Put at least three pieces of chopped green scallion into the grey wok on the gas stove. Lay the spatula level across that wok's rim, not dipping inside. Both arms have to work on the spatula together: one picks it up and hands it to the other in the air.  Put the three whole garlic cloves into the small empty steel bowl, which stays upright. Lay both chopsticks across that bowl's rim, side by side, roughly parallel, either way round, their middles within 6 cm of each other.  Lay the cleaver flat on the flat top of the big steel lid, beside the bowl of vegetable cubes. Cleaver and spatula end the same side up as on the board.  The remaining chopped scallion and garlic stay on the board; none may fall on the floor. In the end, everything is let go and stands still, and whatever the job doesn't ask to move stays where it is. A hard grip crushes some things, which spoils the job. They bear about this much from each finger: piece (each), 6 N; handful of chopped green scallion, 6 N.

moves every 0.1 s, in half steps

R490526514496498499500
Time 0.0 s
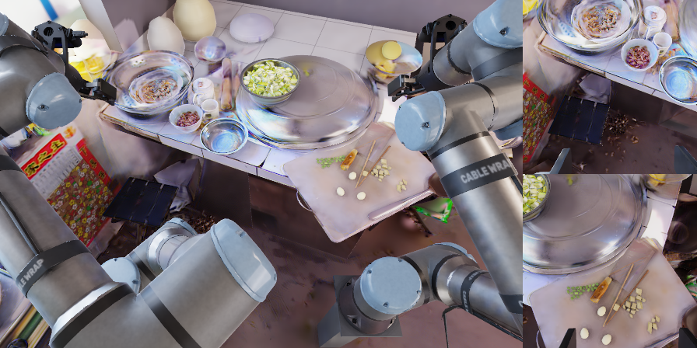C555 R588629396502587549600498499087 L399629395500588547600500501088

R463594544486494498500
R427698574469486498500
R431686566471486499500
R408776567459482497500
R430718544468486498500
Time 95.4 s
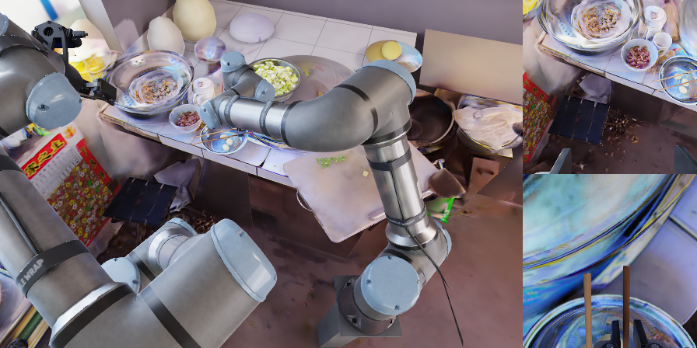C555 R477721452500600500526500403016 L399630395500588547600500501088

R500462500
R499456502
R499450502500500500536
R499448502500500500536
R499446502500500500536
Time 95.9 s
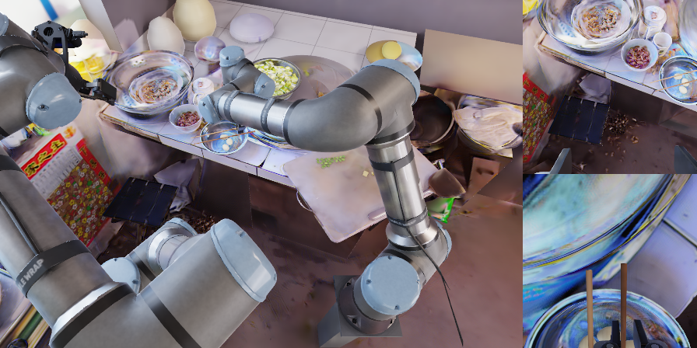C555 R477716451501600499526499403022 L399630395500588547600500501088

R499446502500500500536
R499456502502500501523
R499468502501500502508
R499478502
R499486502
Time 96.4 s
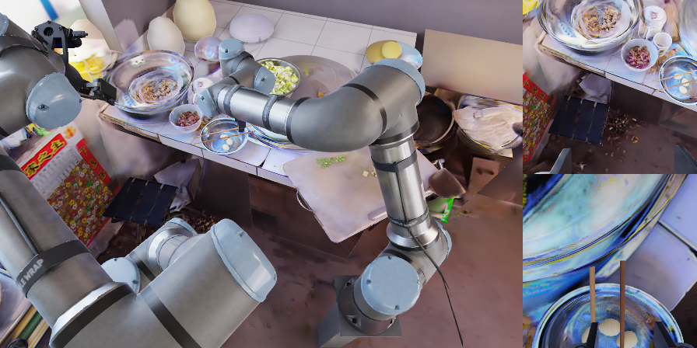C555 R477711452500600500526500403052 L399630395500588547600500501088

R499490502
R499492502
R498494499
R498496499
hold
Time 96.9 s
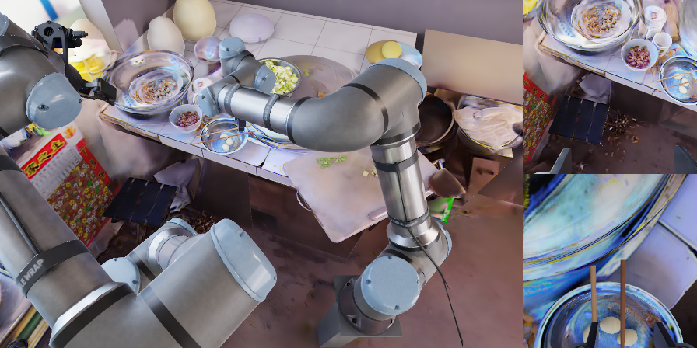C555 R477710452500600500526500403052 L399630395500588547600500501088

hold
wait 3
R514502504
R550502513499498498500
R609502527
R682502540501496498500
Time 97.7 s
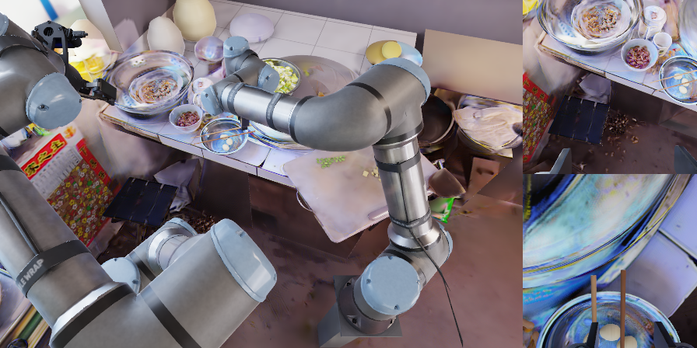C555 R482710453500600500527500404052 L399630395500588547600500501088

R756502543500494500500
R719502533
R769504524500494500500
R702504512
R760506496500494500500
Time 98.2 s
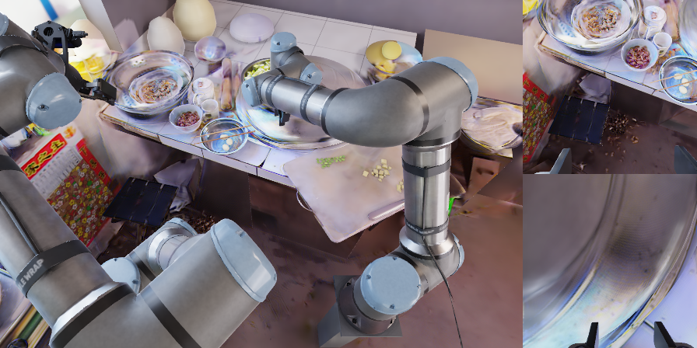C555 R517710458500600500529500404052 L399630395500588547600500501088

R701504491
R767508469500494500500
R706506472
R770510441500494500500
R708508450
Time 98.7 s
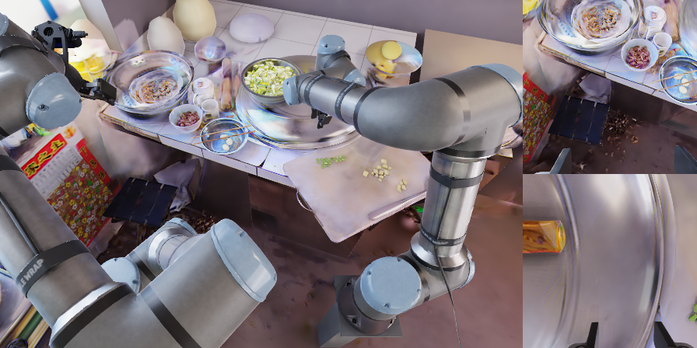C555 R553711454500600500532500405052 L399630395500588547600500501088

R763514413500494500500
R701512427
R749516388500494500500
R690512410
R727518368500494500500
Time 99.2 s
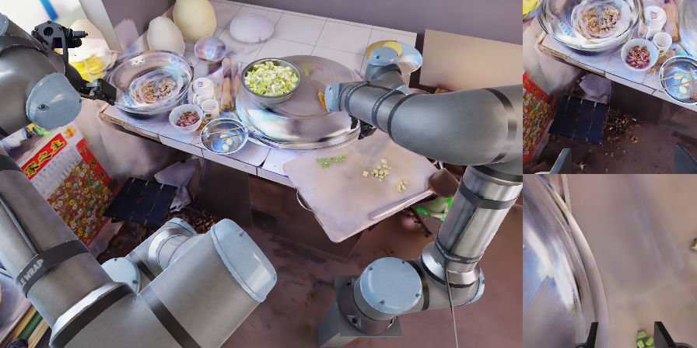C555 R587713442500600500535500406052 L399630395500588547600500501088

R671514392
R699520352500494500500
R710524318500494500500
R667520348
R666522325500494500500
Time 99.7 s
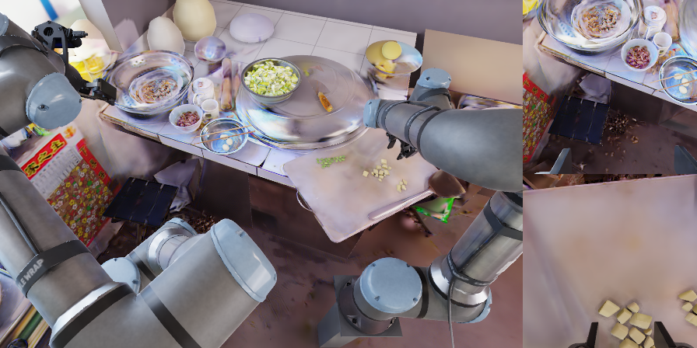C555 R616716420500600500538500407052 L399630395500588547600500501088

R650524318500494500500
R636524315500494500500
R614522329
R583518367
R553512411
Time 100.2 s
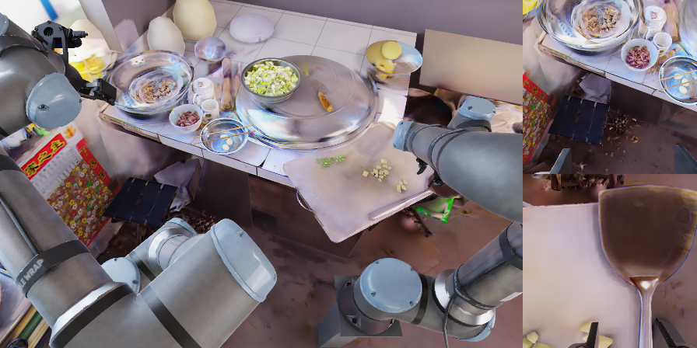C555 R635719395500600500540500408052 L399630395500588547600500501088

R528508448
R515504473
R508502486
R504502493
R501502496
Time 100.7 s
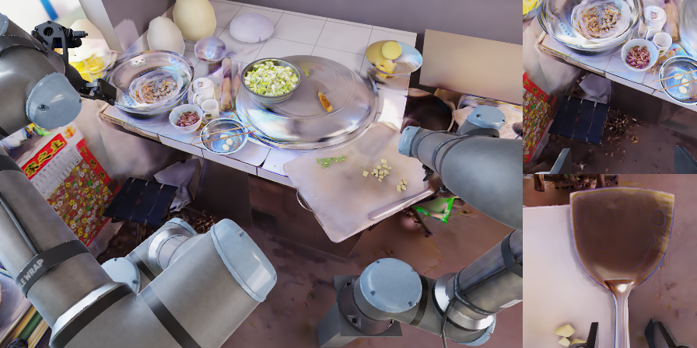C555 R638719390500600500540500408052 L399630395500588547600500501088

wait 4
R499526504
R498574506
R497598505
R497588503
R496564501
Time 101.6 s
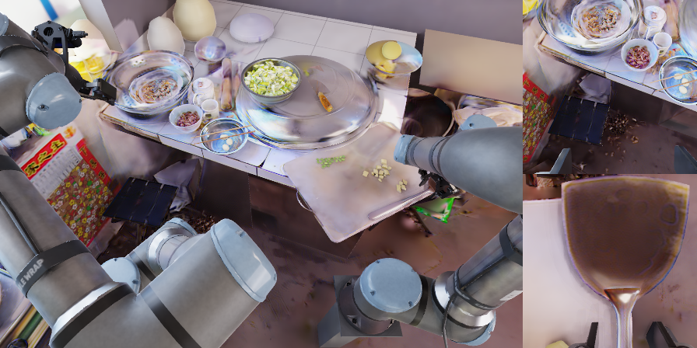C555 R638728391500600500540500408052 L399630395500588547600500501088

R498536499
R498520499
R498510499
R498506499
hold
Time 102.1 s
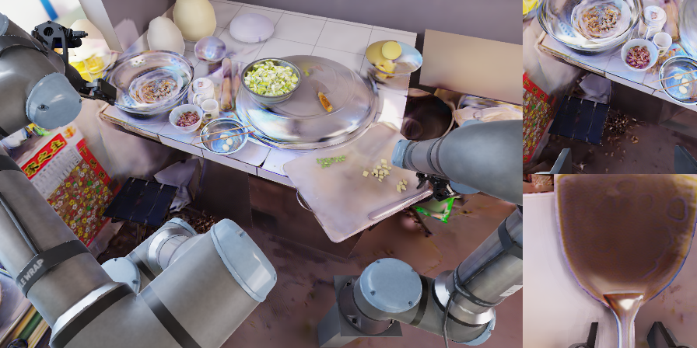C555 R638732391500600500540500408052 L399630395500588547600500501088

hold
hold
hold
R500498500500502500460
R500498500500502500460
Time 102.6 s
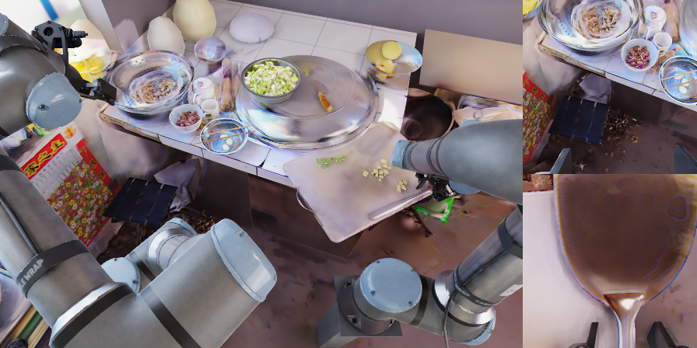C555 R638732391500600500540500408052 L399630395500588547600500501088

R500498500500502500460
hold
R501498502500500500461
R501498502500500500464
R501498502500500500464
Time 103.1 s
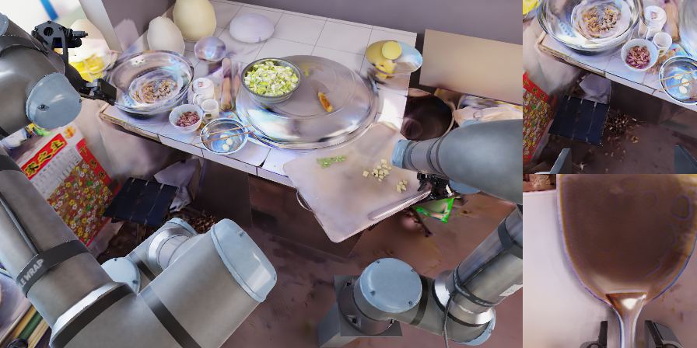C555 R638732391500600500539500408035 L399630395500588547600500501088

R501498502500500500464
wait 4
R501490498
R501478498
R501466498
R500458500
R500452500
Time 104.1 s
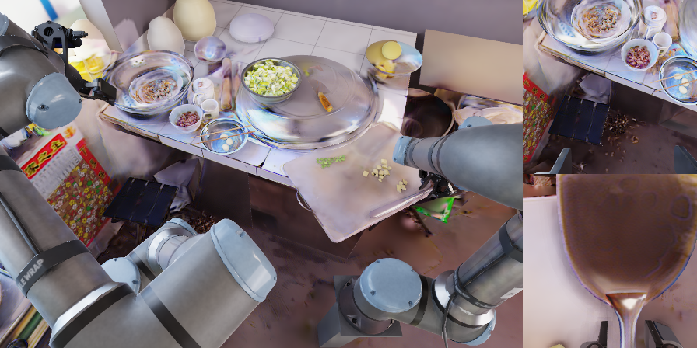C555 R638728391500600500539500408035 L399630395500588547600500501088

R500458500
R500470500
R500482500
R500490500
R500496500
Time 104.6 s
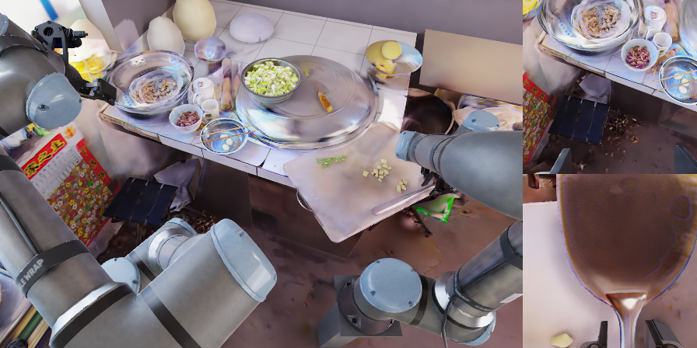C555 R638724391500600500539500408035 L399630395500588547600500501088

hold
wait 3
R493498502
R473492509
R443484520500502500490
R404476528500506500490
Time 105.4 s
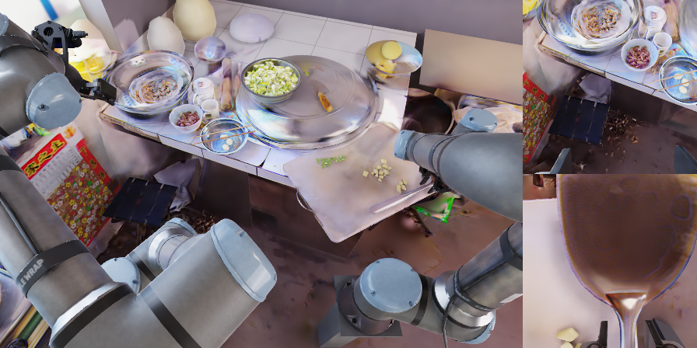C555 R635723392500600500539500408035 L399630395500588547600500501088

R367466535500508500490
R332458534500512500490
R304452529500514500490
R282448517500516500490
R268448502500516500490
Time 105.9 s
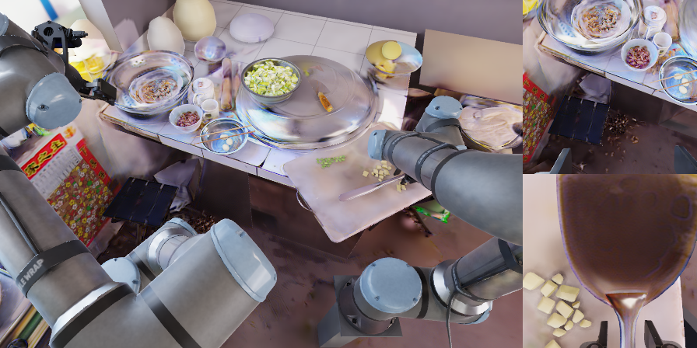C555 R613717397500600500534500406035 L399630395500588547600500501088

R262448484500516500490
R267452465500518500490
R278456449500518500490
R296460435498516499490
R317466427498516499490
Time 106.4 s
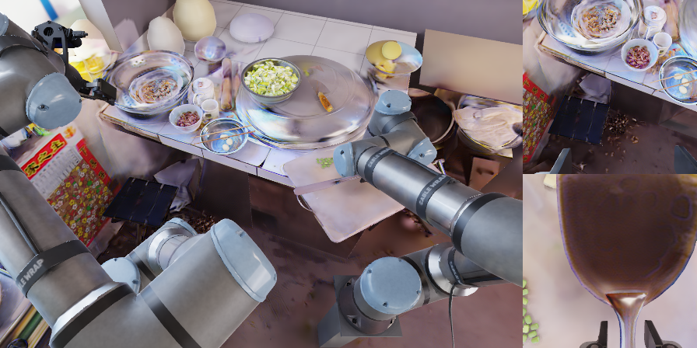C555 R575709393500600500525500403035 L399630395500588547600500501088

R342472425498514499490
R368478428500512500490
R397484437500510500490
R428488452500508500490
R455494467
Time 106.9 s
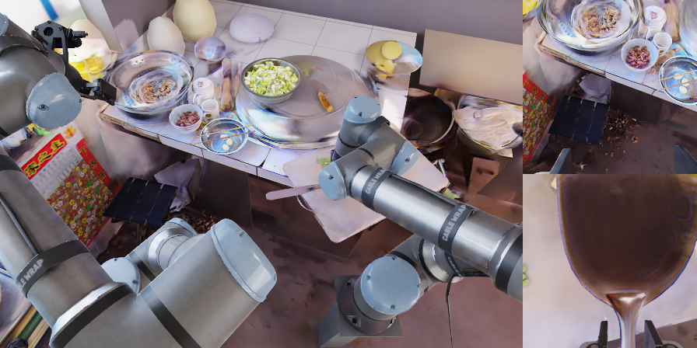C555 R556705383500600500519500402035 L399630395500588547600500501088

R476498481
R489500489
R495500495
R497502497
R499502498
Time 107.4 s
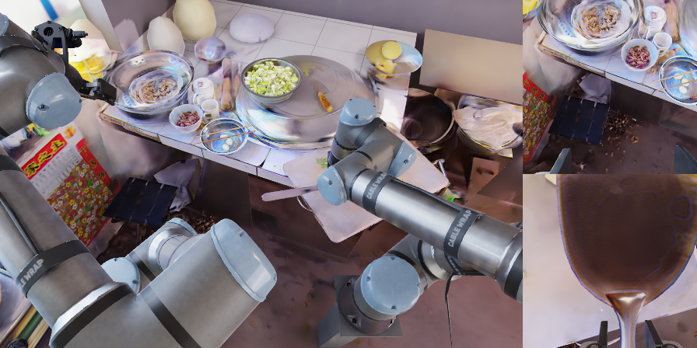C555 R554705381500600500518500402035 L399630395500588547600500501088

hold
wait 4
L503502505500502500500
L514510518500508500500
L531522539502518501500
L557540567502530499500
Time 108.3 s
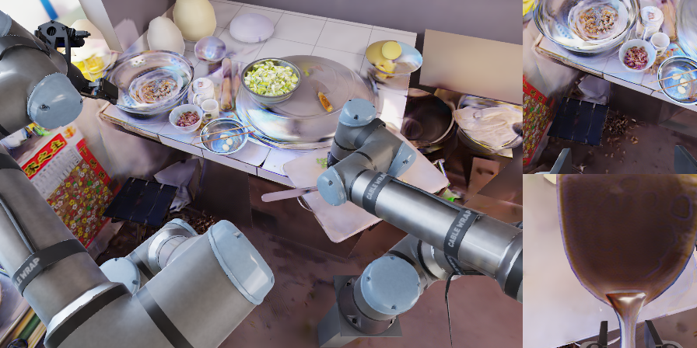C555 R554705381500600500518500402035 L401630396501588548600500498088

L588558590504542499500
L624576609504554499500
L667596621507564498500
L710614620507574498500
L677592590505560497500
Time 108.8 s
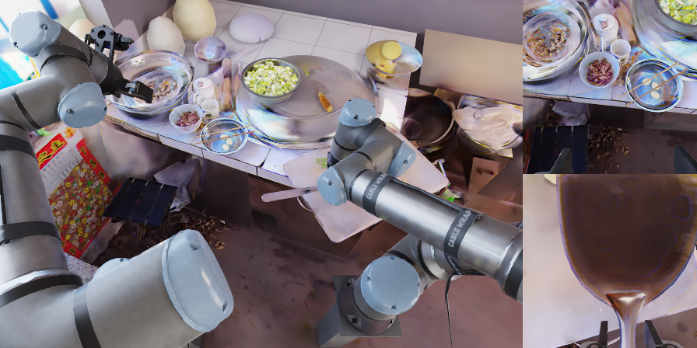C555 R554705381500600500518500402035 L420642413515587548595500470088

L711606577505564497500
L746618557505570497500
L703598537505556497500
L744614517505564495500
L683586503503548497500
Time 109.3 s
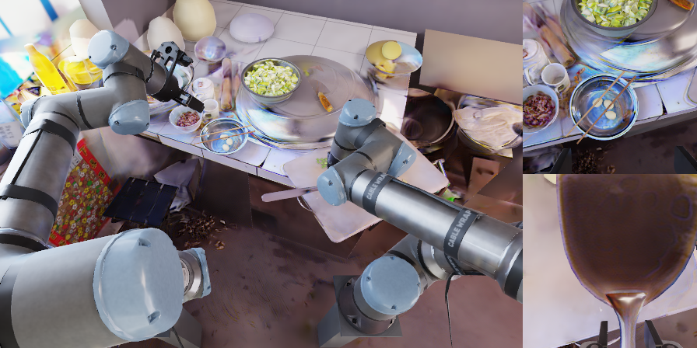C555 R554705381500600500518500402035 L452657421531585542581500441088

L726604481503558497500
L766622450503566495500
L719602453503554497500
L747616419503560495500
L680586432503544497500
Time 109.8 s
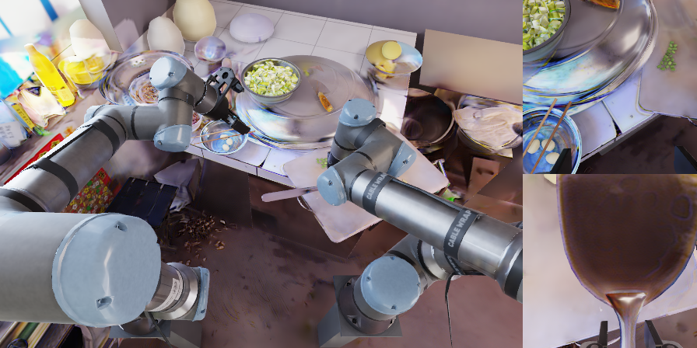C555 R554705381500600500518500402035 L487673416544584533560500420088

L704598401503552497500
L717608369503556495500
L675588387501546496500
L679592363501550496500
L668590352501548496500
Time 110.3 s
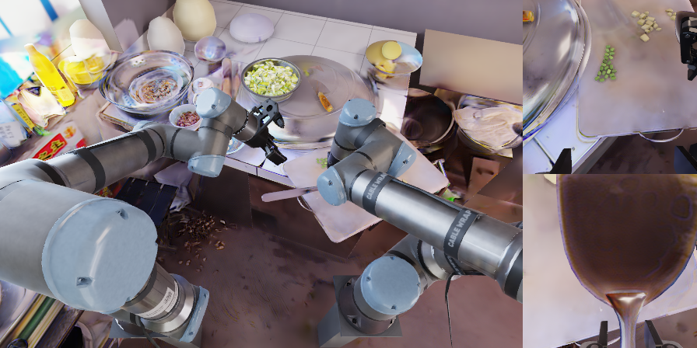C555 R554705381500600500518500402035 L513686402552582522540500408088

L657588345501548496500
L634580353501542496500
L599562384501532496500
L565540420501522498500
L538524452501514498500
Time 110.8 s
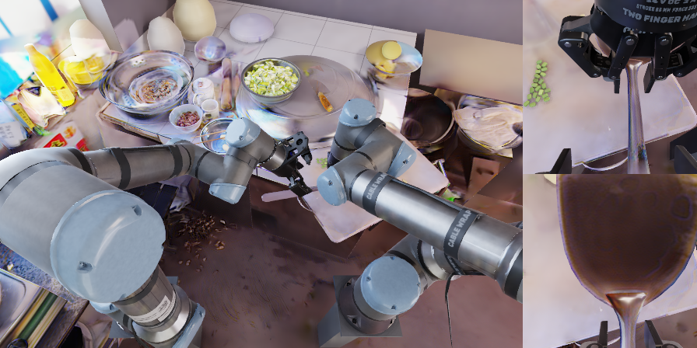C555 R554705381500600500518500402035 L534698381558581511519500402088

L519512474500508500500
L509508488
L504504493
L501502496
hold
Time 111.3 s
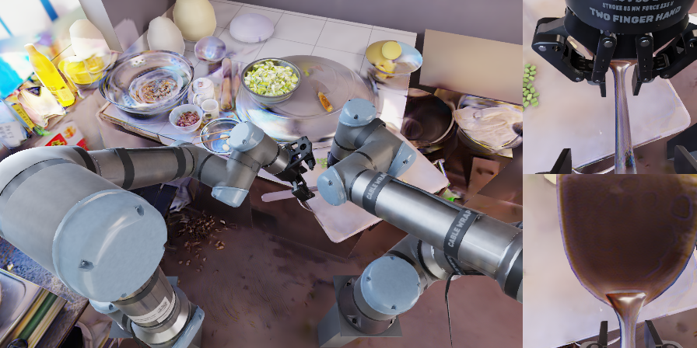C555 R554705381500600500518500402035 L535699379558581509516500401088

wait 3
L512518501
L534550503
L547566502
L542558505
L530540504
L518522503
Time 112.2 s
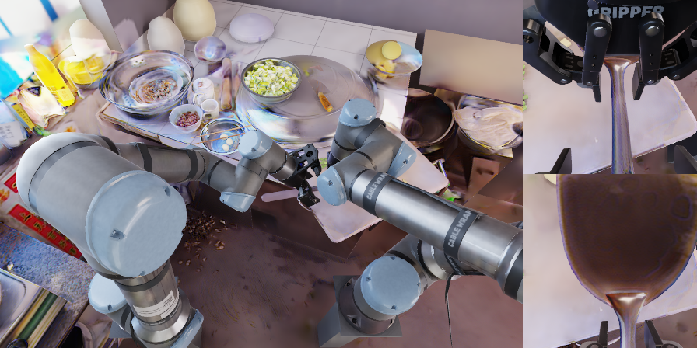C555 R554705381500600500518500402035 L541706379558581509516500401088

L510510503
L505504503
L503500503
hold
hold
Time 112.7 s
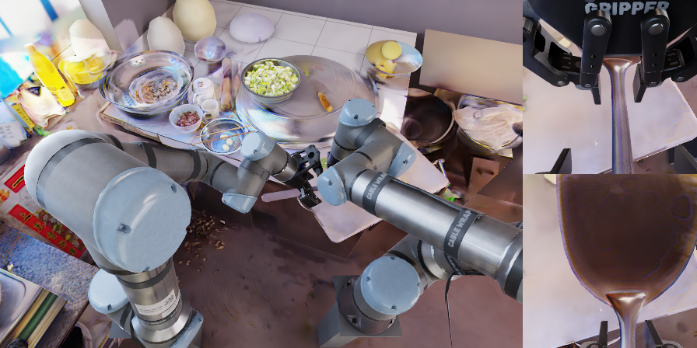C555 R554705381500600500518500402035 L541707379558581509516500401088

hold
L498500501500500500460
L498500499500500500460
L498500499500500500460
hold
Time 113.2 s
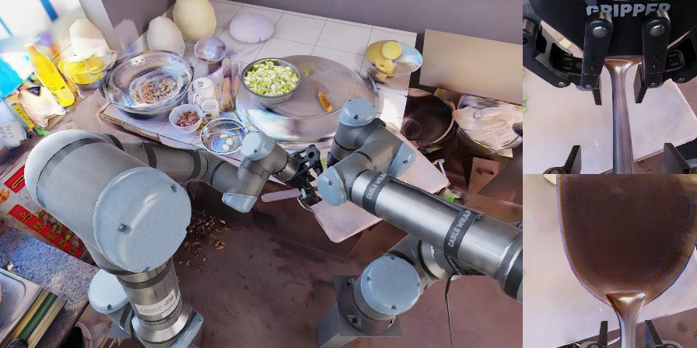C555 R554705381500600500518500402035 L542707379558581509516500401066

L498500499500500500460
L498500499500500500460
L498500499500500500460
L500500500500500500460
L500500500500500500466
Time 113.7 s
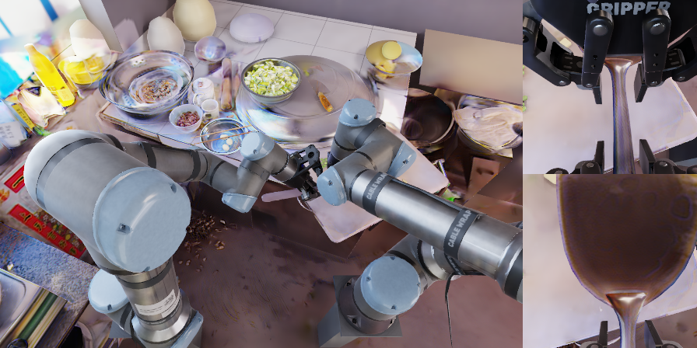C555 R554705381500600500518500402035 L541707379558581509516500401034

L500500500500500500467
L500500500500500500467
hold
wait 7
R500500500500500500517
R500500500500500500517
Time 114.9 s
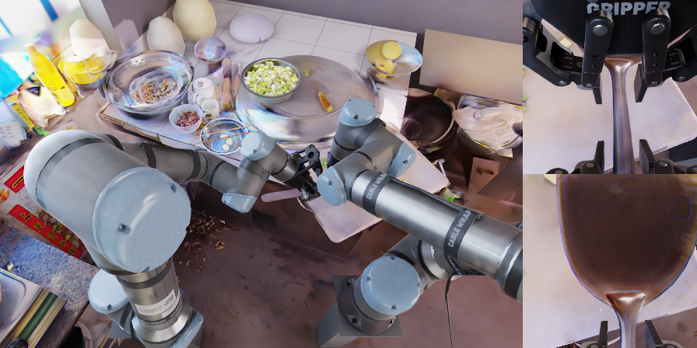C555 R554705381500600500518500402035 L541707379558581509516500401034

R500500500500500500517
R500500500500500500517
R500500500500500500515
hold
hold
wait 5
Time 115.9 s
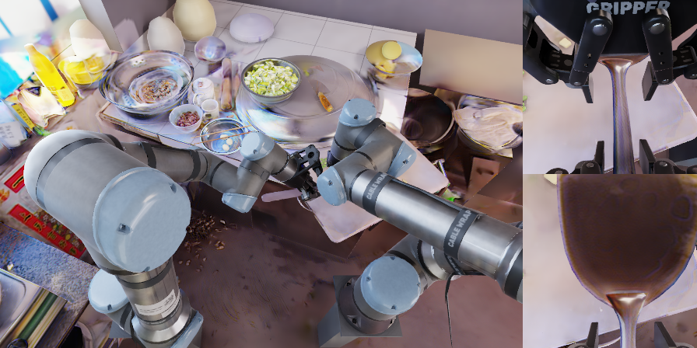C555 R554705381500600500518500402052 L541707379558581509516500401034

R500488500500500500536
R500476500500500500536
R500464500500500500536
R500464500500500500536
R500460500500500500523
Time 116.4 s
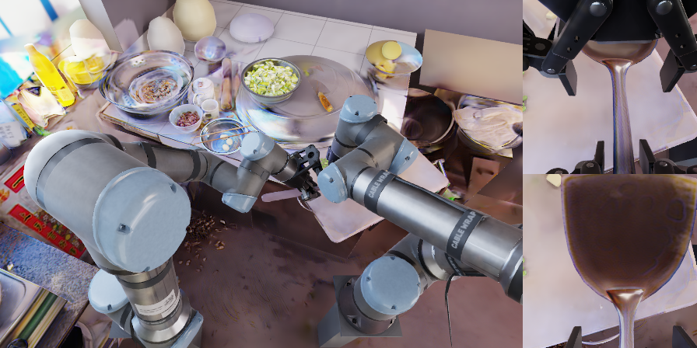C555 R554702381500600500518500402083 L541707379558581509516500401034

R500456500500500500508
R500454500
R500458500
R500470500
R500480500
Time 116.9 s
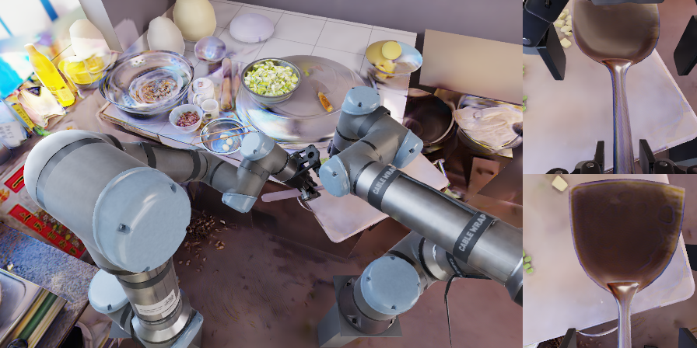C555 R554696381500600500518500402087 L541707379558581509516500401034

R500488500
R500494500
hold
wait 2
L494504500
L473514499499502502490
